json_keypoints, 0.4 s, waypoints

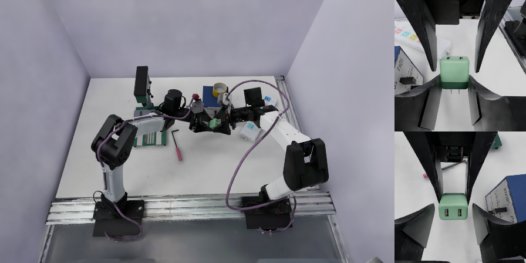R 310 -104 182, 15 90 -40, 99 -17 -1, 62. L 314 -83 166, -17 -98 -14, -99 17 1, 41. Camera -184 -2 954, 51 -2 -86, -3 -100 1
{"right": {"points": [291.5, -211.9, 230.1, 269.3, -96.8, 181.9, 349.9, -110.5, 181.4]}, "left": {"points": [333.6, 34.3, 182.8, 283.5, -77.6, 166.0, 343.7, -87.9, 165.4]}}

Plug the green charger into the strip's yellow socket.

{"right": {"points": [292.1, -212.1, 229.9, 271.2, -97.3, 181.9, 348.0, -109.9, 181.5]}, "left": {"points": [333.5, 34.3, 182.8, 303.7, -81.1, 165.7, 323.4, -84.4, 165.7]}}
